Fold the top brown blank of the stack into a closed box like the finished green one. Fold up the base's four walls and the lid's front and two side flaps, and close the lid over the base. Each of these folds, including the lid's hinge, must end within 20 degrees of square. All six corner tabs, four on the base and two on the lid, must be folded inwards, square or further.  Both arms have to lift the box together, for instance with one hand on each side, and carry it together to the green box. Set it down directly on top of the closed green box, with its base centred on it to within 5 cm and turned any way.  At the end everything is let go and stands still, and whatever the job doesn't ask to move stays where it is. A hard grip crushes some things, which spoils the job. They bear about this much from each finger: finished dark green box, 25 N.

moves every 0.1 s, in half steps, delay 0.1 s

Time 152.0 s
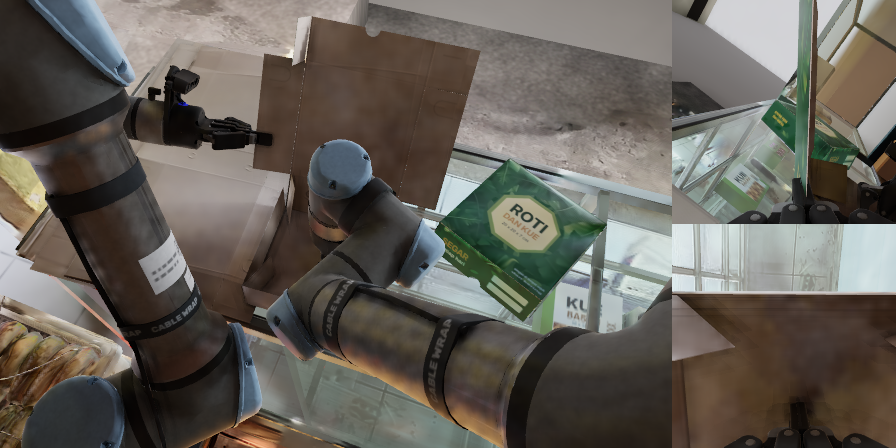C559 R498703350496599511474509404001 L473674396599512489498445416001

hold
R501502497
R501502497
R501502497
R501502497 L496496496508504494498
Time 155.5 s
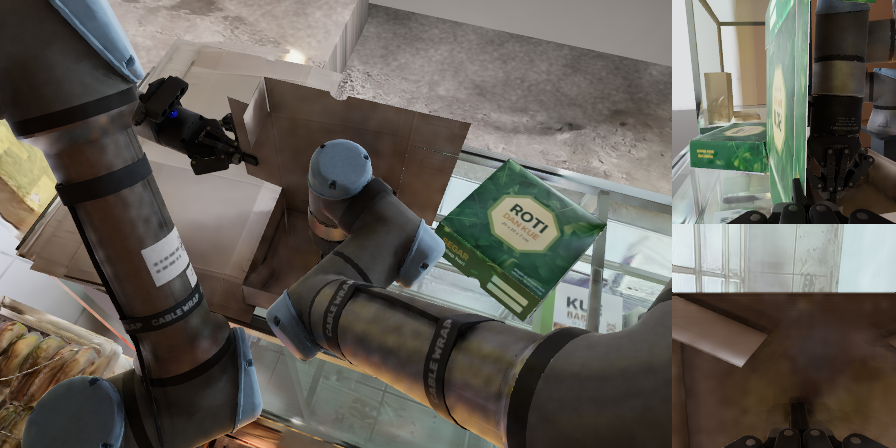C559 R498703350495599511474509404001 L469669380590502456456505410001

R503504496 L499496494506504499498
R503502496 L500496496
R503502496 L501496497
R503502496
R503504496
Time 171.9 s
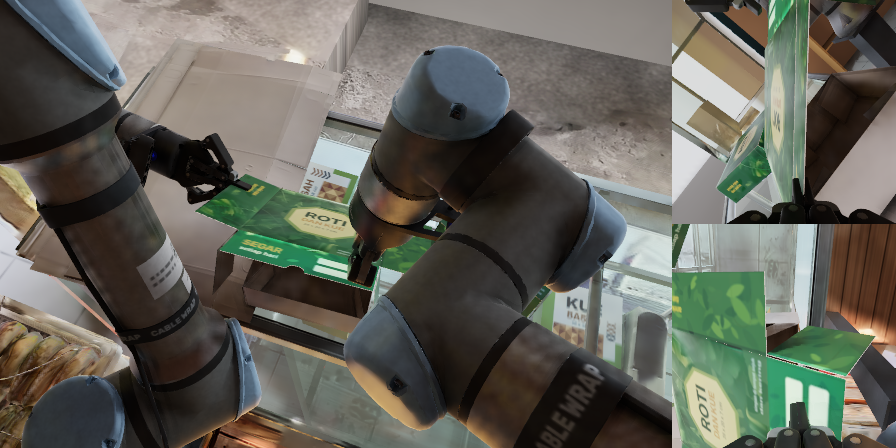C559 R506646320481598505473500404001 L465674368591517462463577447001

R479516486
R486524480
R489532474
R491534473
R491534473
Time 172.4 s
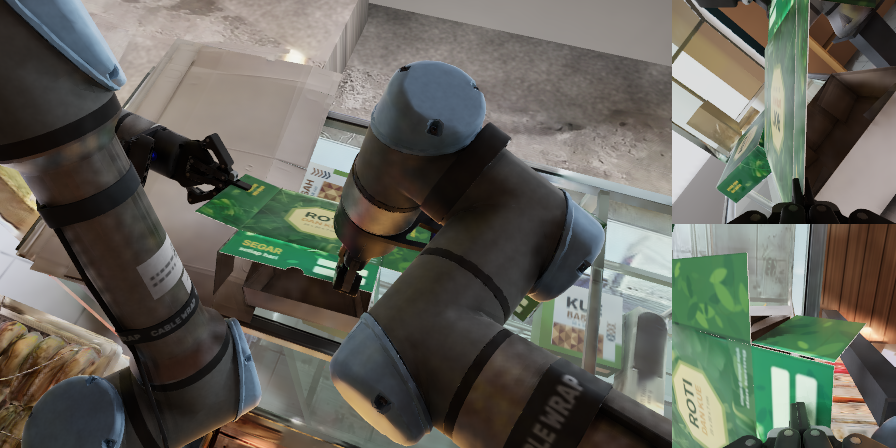C559 R503648318481598505473500404001 L465674368591517462463577447001

R492538479
R494540483
R495544489
R496534493
R499538498
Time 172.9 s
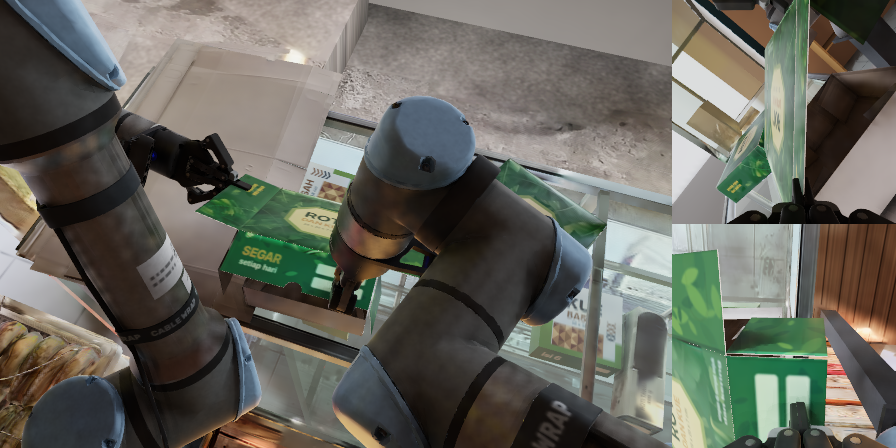C559 R502654315481598505473500404001 L465674368591517462463577447001

R500538504
R502538508
R502534508
R504532512
R503528514
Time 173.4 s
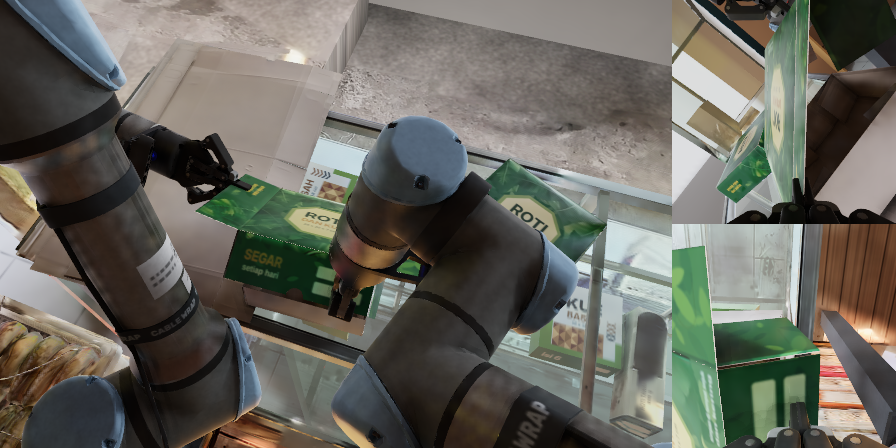C559 R502659315481598505473500404001 L465674368591517462463577447001

R504526516
R504524518
R504522516
R504518513
R503514510
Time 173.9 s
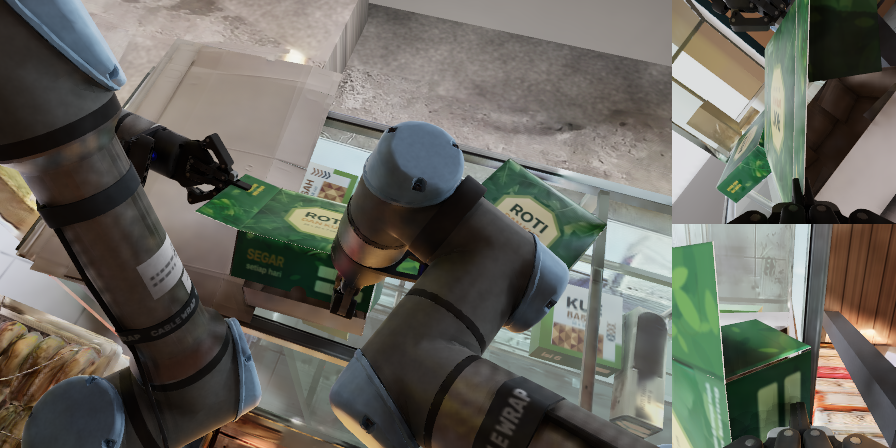C559 R502663318481598505473500404001 L465674368591517462463577447001

R504510507
R498490487
R495472471
R495472471
R495476476
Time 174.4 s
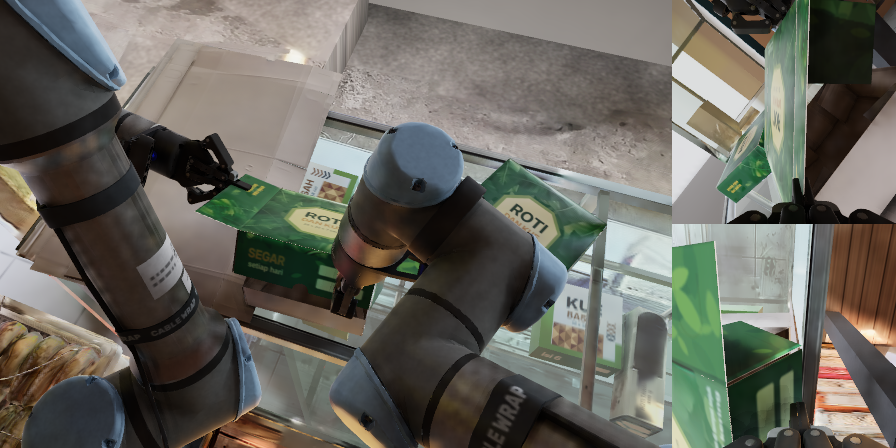C559 R502663317481598505473500404001 L465674368591517462463577447001

R497484486
R498492492
R498494496
hold
hold
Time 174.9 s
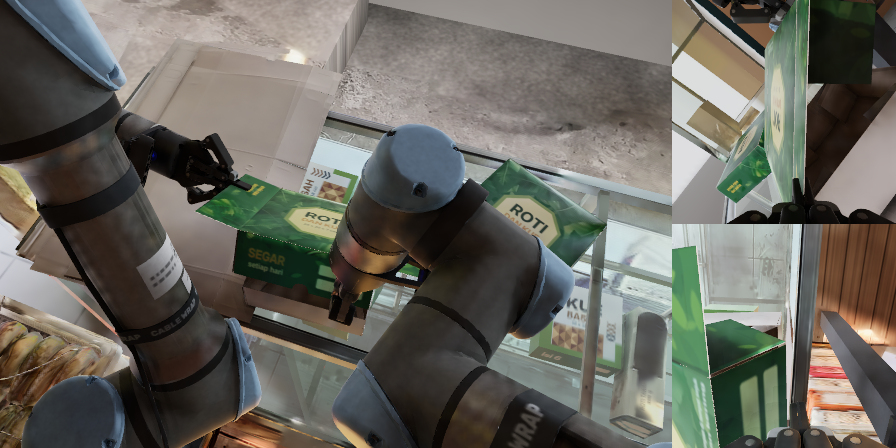C559 R502661315481598505473500404001 L465674368591517462463577447001

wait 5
R513500503 L499502498504500498498
R523500502 L499504498508500498498
R537500502 L498506496513500496498
R545500500 L497508495516500496498
R538500501 L498504496513500496498
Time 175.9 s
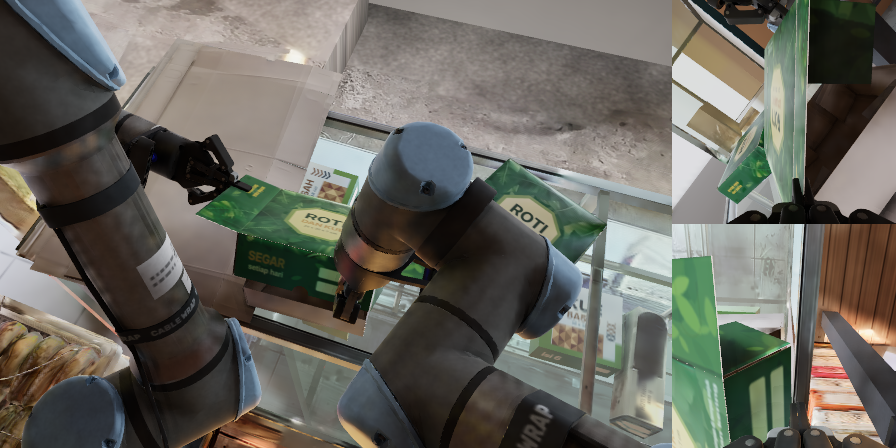C559 R504660315481598506473500404001 L465674368591518462464578449001

R538500501 L498504496514500497498
R540500500 L498504496514500497498
R545498500 L498506496516500496498
R547498501 L497506495516500496498
R538500501 L496504497513500496498
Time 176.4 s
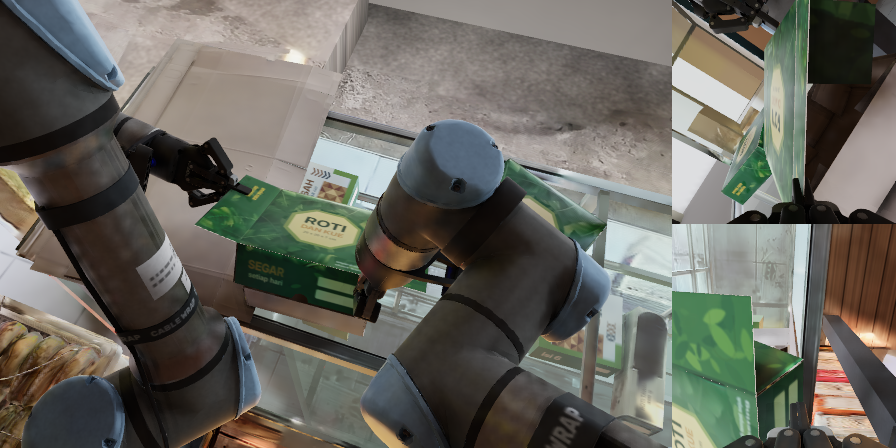C559 R510660315481598506473500404001 L465675367591519463465583456001

R537506506501500502540 L496506497516500496498
R535510512501500502540 L496508496520500495498
R536516518501500502540 L497510495523500493498
R536518522500500500540 L496510493526500494498
R531522527500500500540 L497512495526500494498
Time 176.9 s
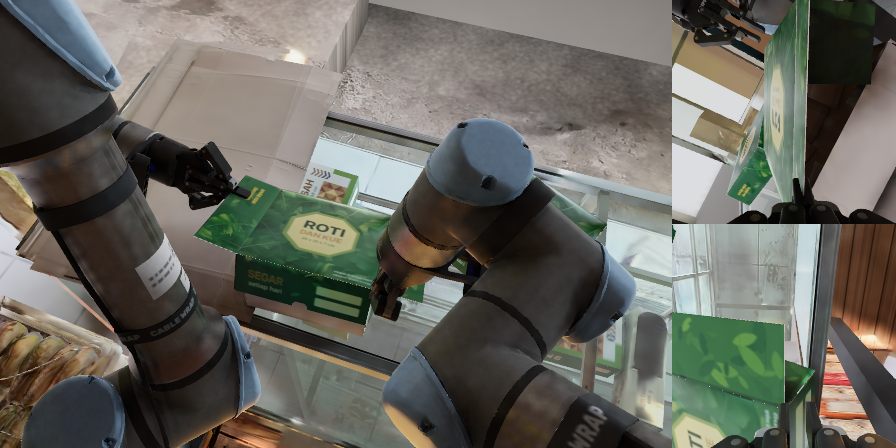C559 R515660317480598506473500404022 L465677366591519464467587464001

R528526529498498501540 L497510495526500494498
R525530532498498501540 L497510495526500494498
R523530533498498501540 L497510495526500494498
R523532533500500500535 L497510495523500493498
R521530534500500500521 L498512496523500493498
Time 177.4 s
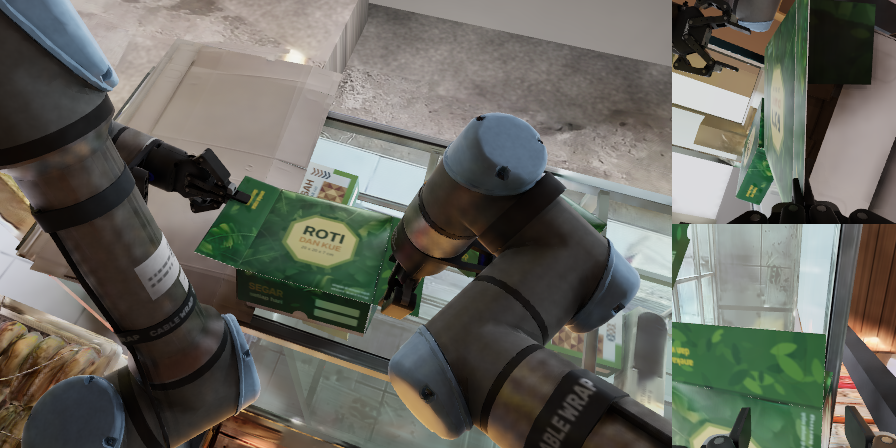C559 R519664321480598505473500404073 L465678365592521467470592476001

R521530534500500500508 L496512497523500493498
R521528532500500500507 L497510499521500494498
R518526531 L497510499521500494498
R516524528 L497508499520500495498
R515522526 L499508498518500496498
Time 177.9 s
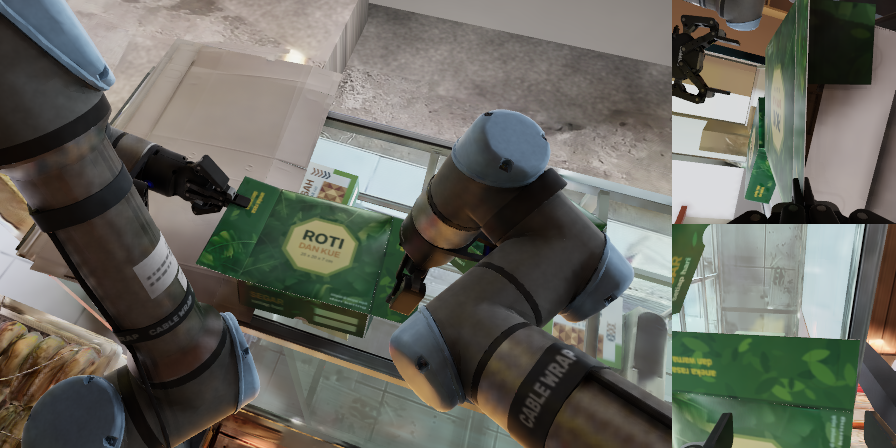C559 R523668326480598506473500404088 L464680365593521469474596487001

R513520521 L499506498514500497498
R512518519 L499506498513500498498
R511516517 L497506499513498498498
R508514516 L497506499512498496498
R508514516 L498504501510498497498
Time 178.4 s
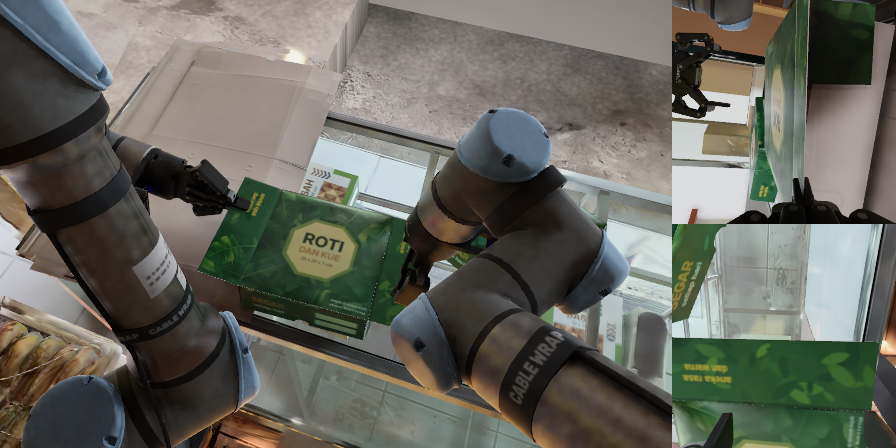C559 R524671329480598506473500404088 L464681364593522471476597494001

R507512514 L498504501510500497498
R506512513 L498504501508500498498
R508510512 L498504501508500498498
R507510510 L498504501508500498498
R506510508 L498502501506500499498
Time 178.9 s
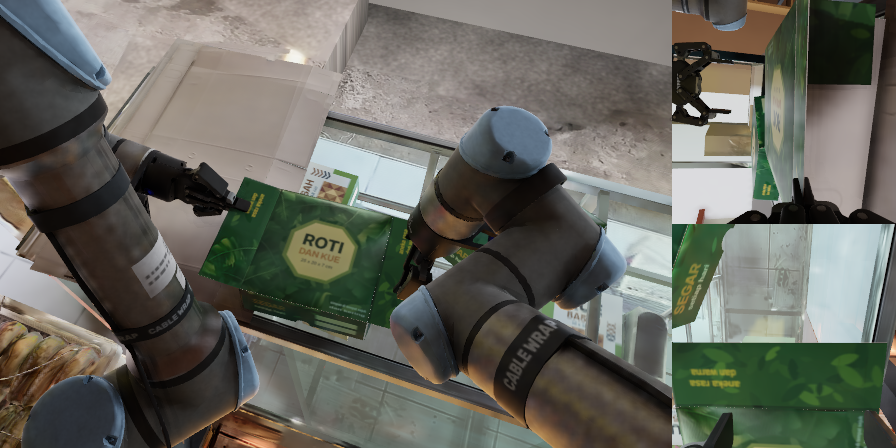C559 R526672331480598506473500404088 L464682364593522472477597499001

R504508509 L498502501
R504508507 L500502500505500497498
R504508507
R504508507 L500502500
R504506507 L500502500504500498498
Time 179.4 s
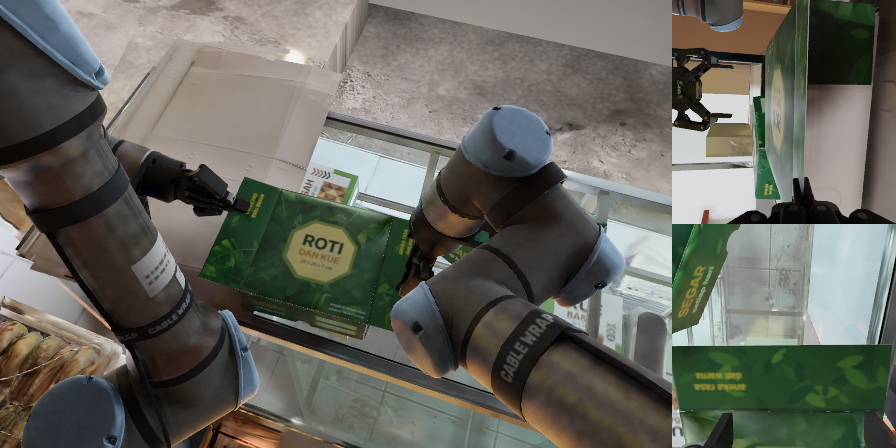C559 R526673333480598506473500404088 L464682364594522472478597502001

R504506507
R503506505 L500504500504500500498
R503506505
R503506505
R503506505 L500502500504500498498
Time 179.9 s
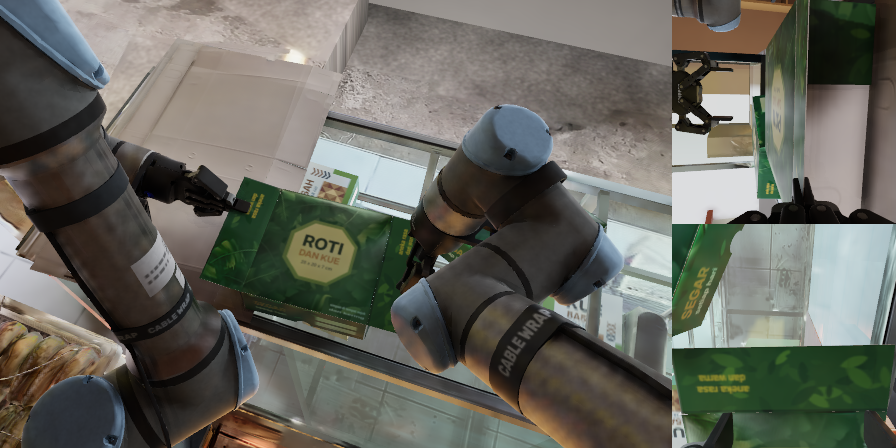C559 R527674334480598506473500404088 L464683364594522473478598504001

R504506507
R503506505
R502506504
R501504502
hold
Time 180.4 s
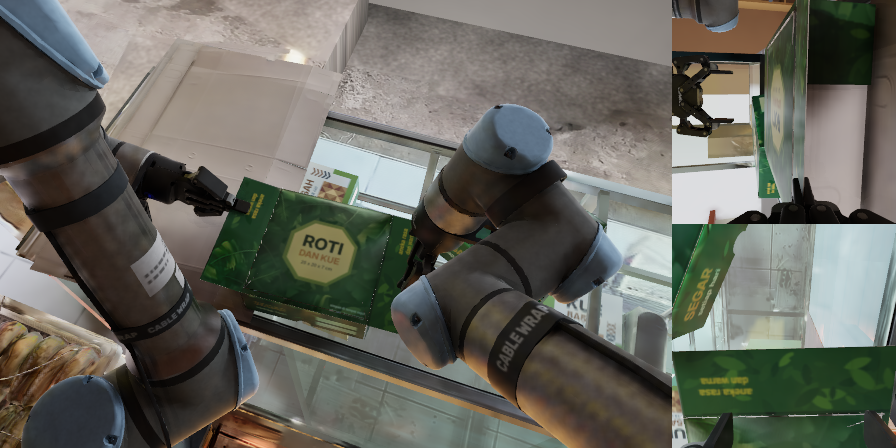C559 R527675334480598506473500404088 L464683364594522473479598506001

hold
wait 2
R501504502 L500500500501500502534
R501506502 L500500500501500502534
R501506502 L488498504501500502534
R501504502 L476494505501500502534
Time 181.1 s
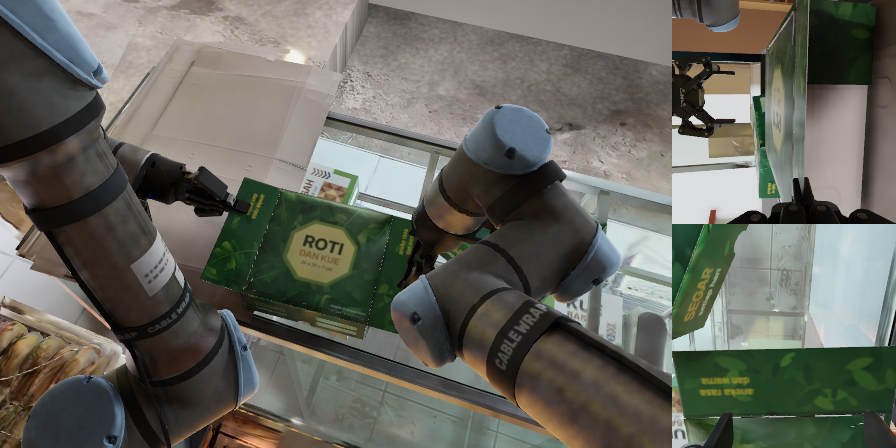C559 R527675335480598506473500404088 L464683364594522473479598505008

R502504499 L466492508500500500521
L459490512500500500506
R502504499 L454488512
L454490512
L453490513
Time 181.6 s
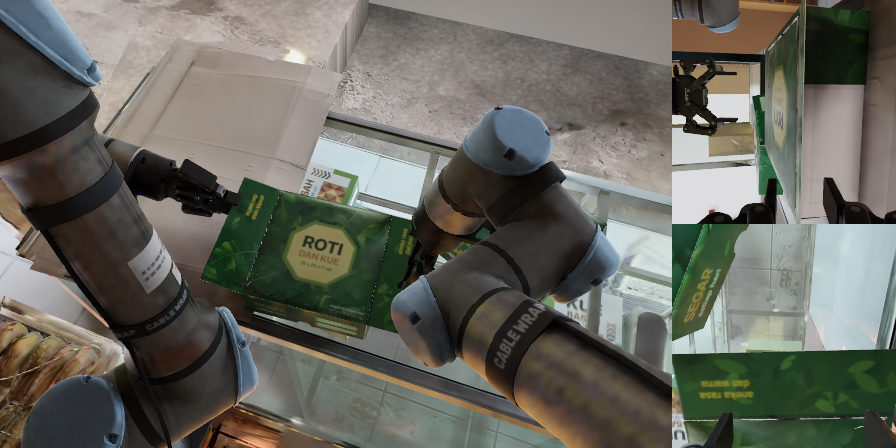C559 R527676335480598506473500404088 L459682366594522473479598505035

L461490511
R500502500 L471490505494490510531
R499504503 L482490500487480518531
R499506503 L489488496480472528531
R499508503 L495486494477466534531
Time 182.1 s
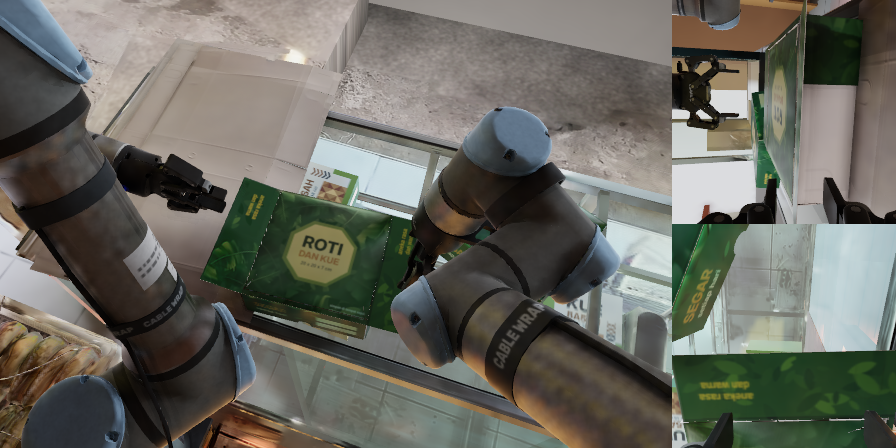C559 R528676335480598506473500404088 L454680367594524476476597502042

R501508502 L496486491473462536517
R501508502 L497486490472460538500
R501508502 L497486490471460539500
R501508502 L499486489471460539500
R499508503 L499486489471460539500
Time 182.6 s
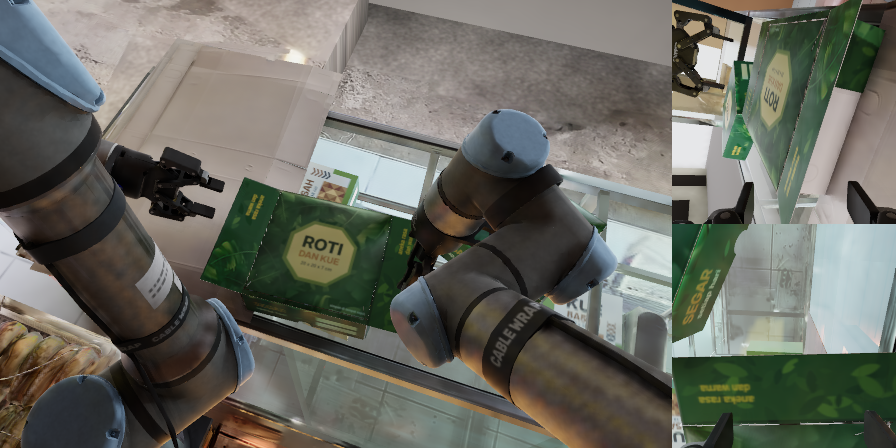C559 R528677335480598506473500404088 L454678365591540489459590483066

R499508503 L499486489471460539500
R499508503 L497486490471460539500
R501508502 L496486488471460539500
R501508502 L496486488471460539500
R501508502 L496486488472460538500
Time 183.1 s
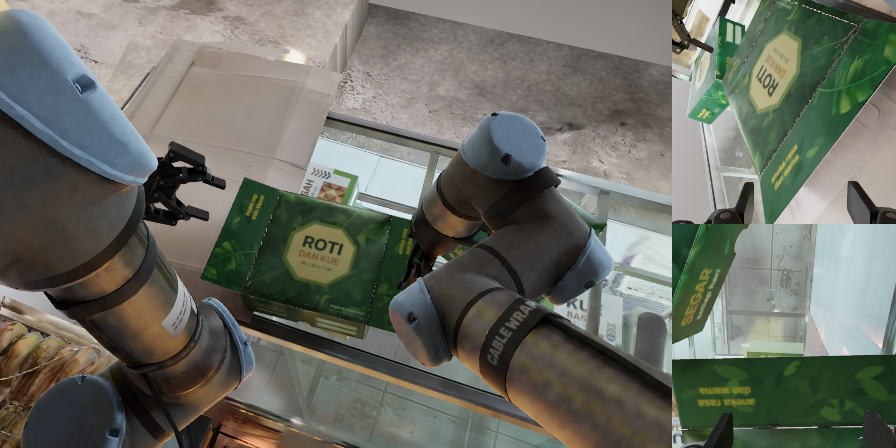C559 R528679336480598506473500404088 L453676364582557499448575460066

R501508502 L502494486472460538521
R501508502 L508500485472460538521
R499508503 L513506485471460539521
R499508503 L516510483471460539520
R499508503 L518512482471460539507
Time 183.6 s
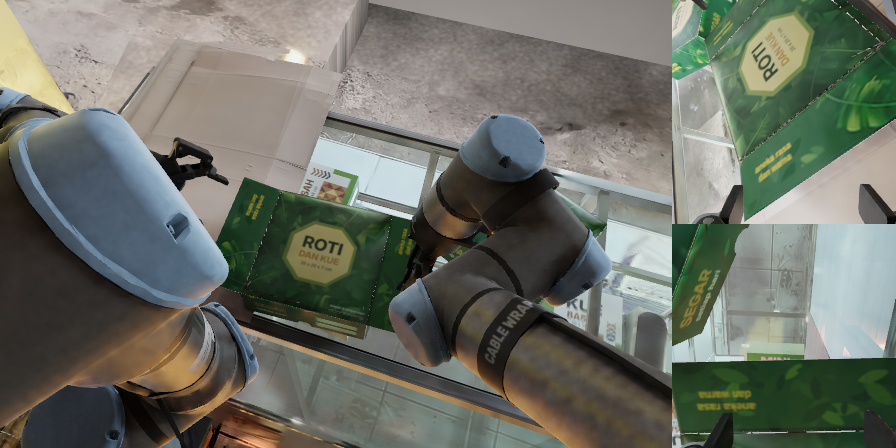C559 R528680336480598506473500404088 L454676362568573505445556438083

R501508502 L518514482472460538500
R501506502 L513512487479468530500
R501506502 L513510487480470528500
R501506502 L513510489482474527500
R501506502 L513508489481476525500
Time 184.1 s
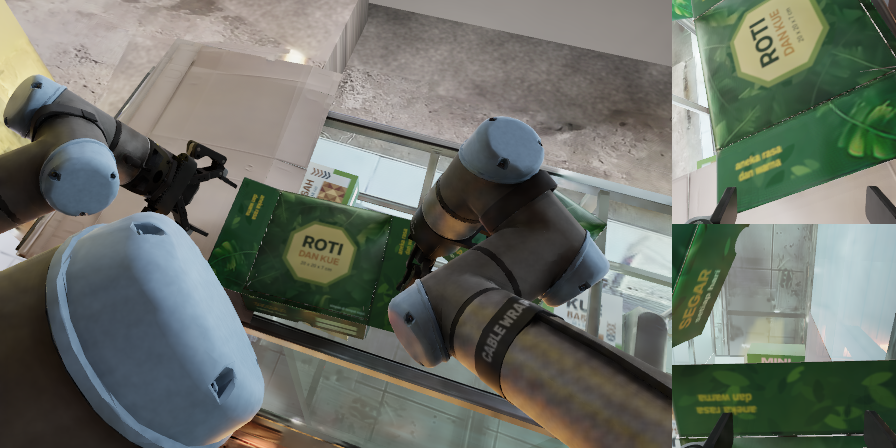C559 R528681336480598506473500404088 L456677360553585506450537422087

R501506502 L511508490483476524500
R501504502 L511508490483478524500
R498504501 L511508490484478521500
R498504501 L509506491486480521500
L507506492487482518500
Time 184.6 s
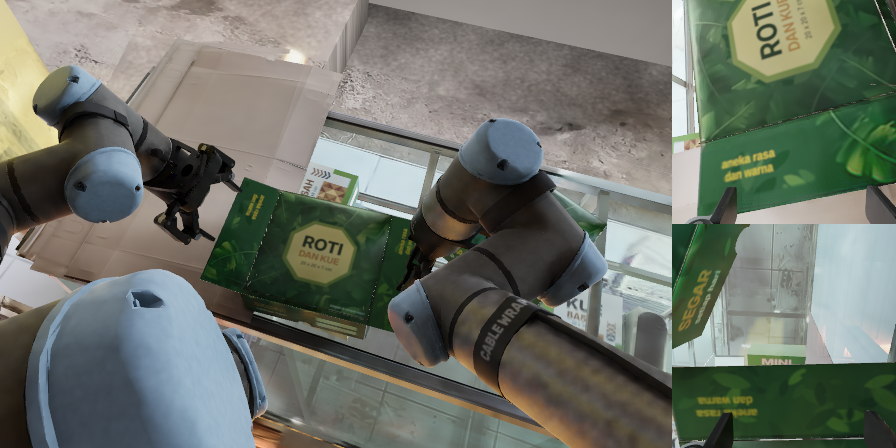C559 R528682336480598506473500404088 L458679358541591503456523413087

R500504500 L507504492488484517500
L506504495490484516500
L506504495489486514500
R500502500 L506504495491488513500
R501502502 L504504496490488512500
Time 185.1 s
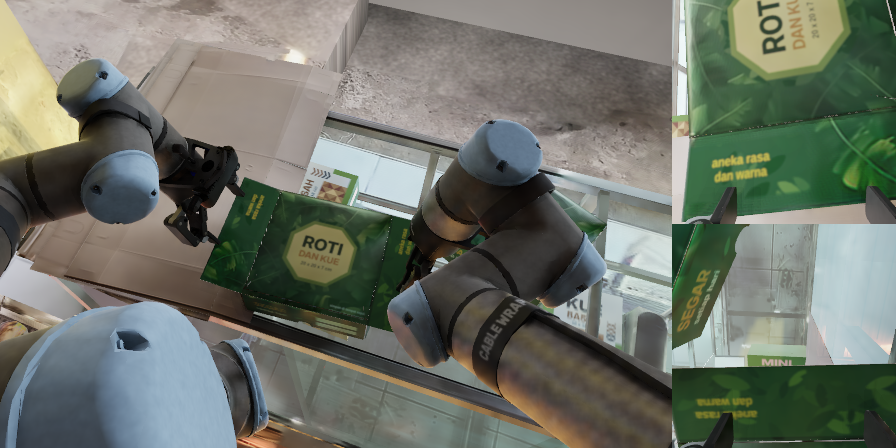C559 R528682336480598506473500404088 L459680357533594501463514408087

L504502496494492510500
L504502498494492510500
R498502501 L505502497494492510500
L505504497494490510500
L504504496492490511500
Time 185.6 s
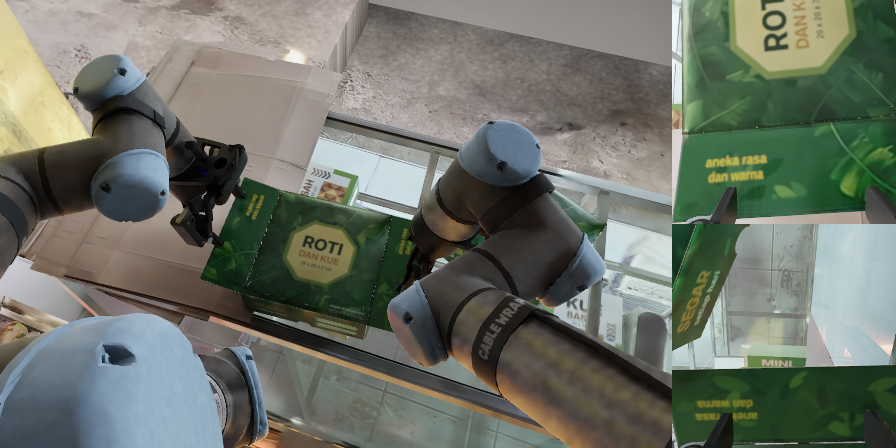C559 R528683337480598506473500404088 L459680356528596498467508406087

R498502501 L504504496492490511500
L504504496492490511500
L504502496492490511500
L505502497494492510500
L504502498496494506500
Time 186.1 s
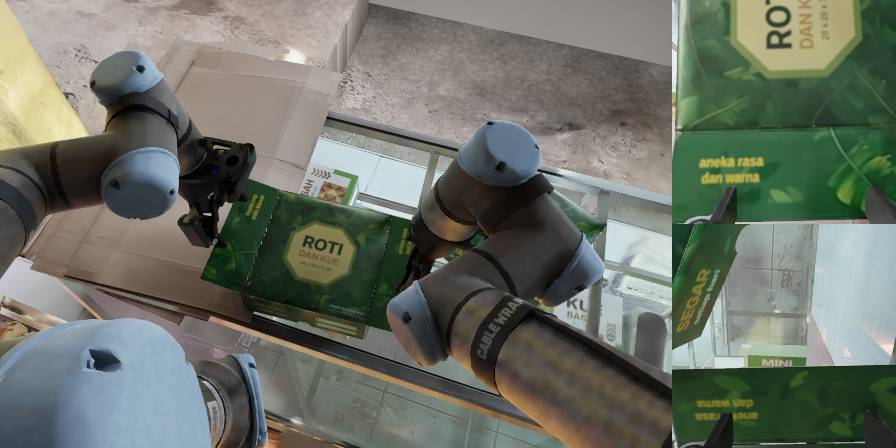C559 R528683337480598506473500404088 L460681355523597496472502404087

L502500499497496504500
hold
hold
hold
hold
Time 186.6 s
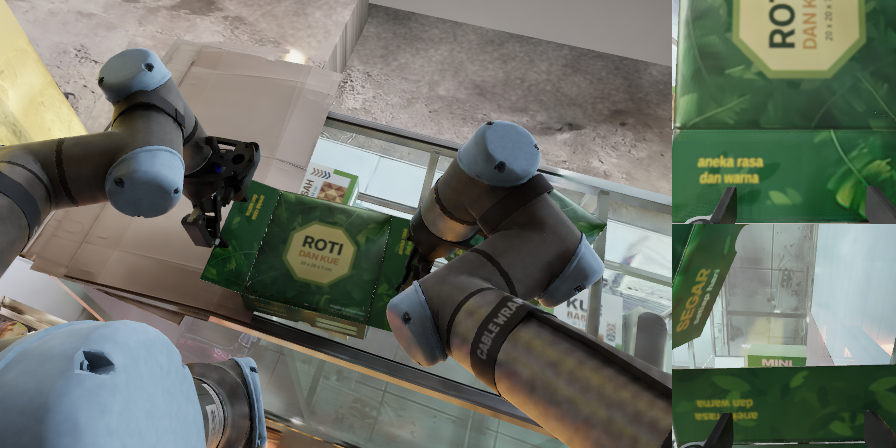C559 R528683337480598506473500404088 L460681355521598495474500403087

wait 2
R500508500 L502508499
R500514500 L502516499
R498522501 L502524499
R498526501 L504530498
R498528501 L504534498
R498530501 L504534498
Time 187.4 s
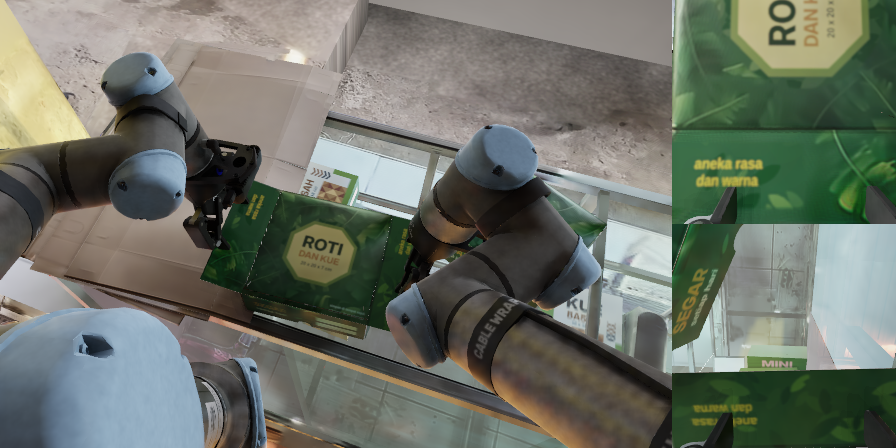C559 R528685337480598506473500404088 L460683355521598495474500403087

R497522499 L504526498
R497524499 L504526498
R497524499 L504528498
R496526500 L504530498
R496528502 L504532498
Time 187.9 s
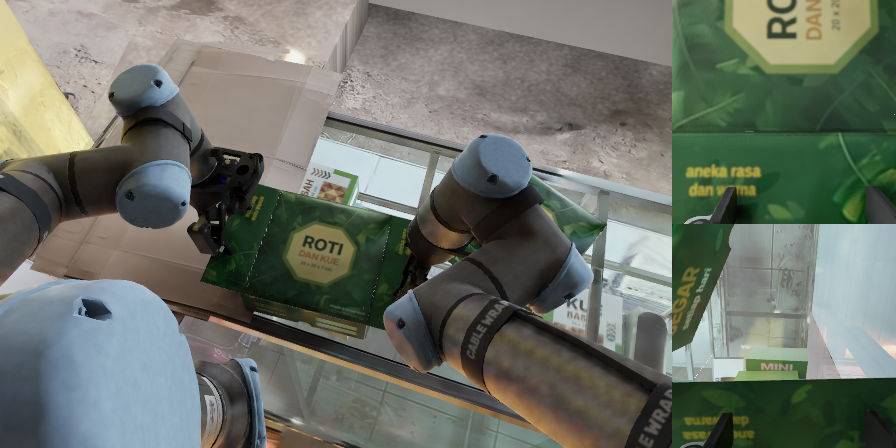C559 R527689337480598506473500404088 L461687355521598495474500403087

R496528502 L504534498
R498530501 L504534498
R498522501 L504526498
R496524500 L508526498
R492524502 L510526497
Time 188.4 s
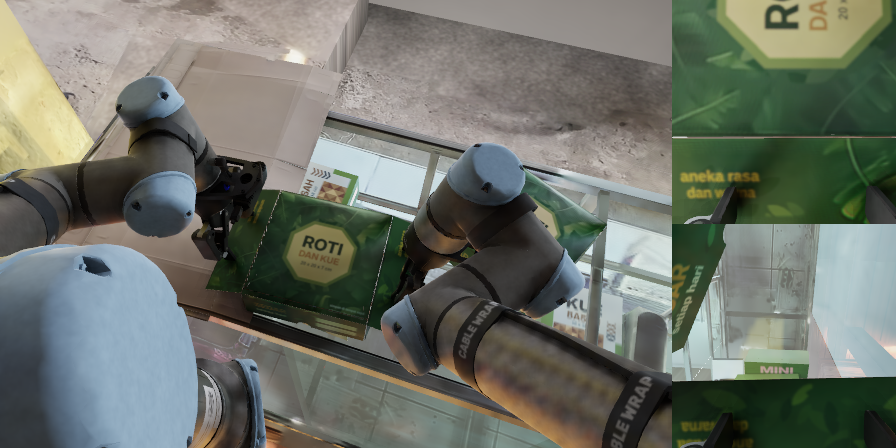C559 R527693337480598506473500404088 L461692355521598495474500403087

R487526502 L513526496
R486526503 L513528496
R486526503 L515526495
R487526502 L513526496
R488524504 L513524496
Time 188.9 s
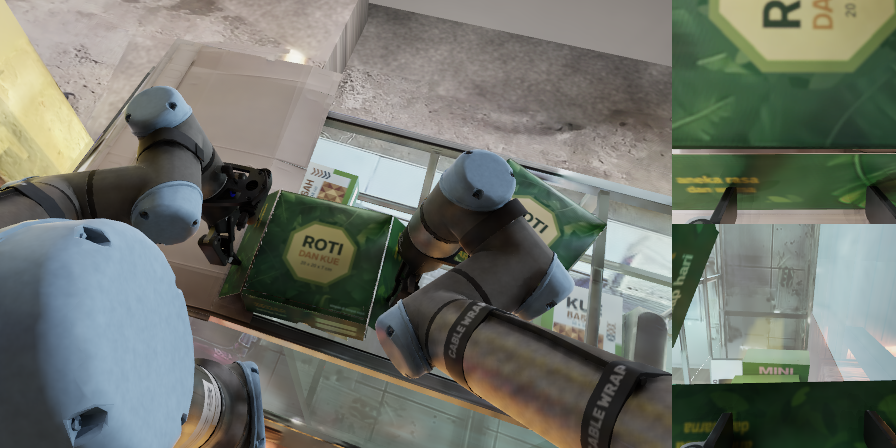C559 R525696338480598506473500404088 L463696354521598495474500403087

R492520502 L510520497
R492518502 L510518497
R492516502 L509516496
R492514502 L509514496
R492514502 L509514496
